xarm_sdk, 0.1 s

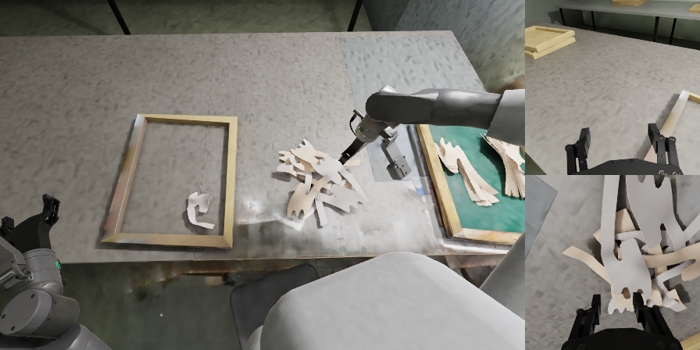R 417 -297 143, 11 -1 -99, -37 93 -5, 39. L 440 492 298, 90 36 -25, 37 -93 0, 72. Camera 131 74 791, 43 -14 -89, -31 -95 0
right.set_servo_cartesian([417.2, -297.1, 142.9, -176.9, 5.8, -157.9])
right.set_gripper_position(463)
left.set_servo_cartesian([439.7, 492.1, 298.0, 179.8, -75.8, 21.7])
left.set_gripper_position(850)

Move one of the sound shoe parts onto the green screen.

right.set_servo_cartesian([362.3, -325.5, 127.4, -177.9, 5.9, -169.8])
right.set_gripper_position(471)
left.set_servo_cartesian([439.7, 492.0, 298.0, 179.6, -75.8, 21.8])
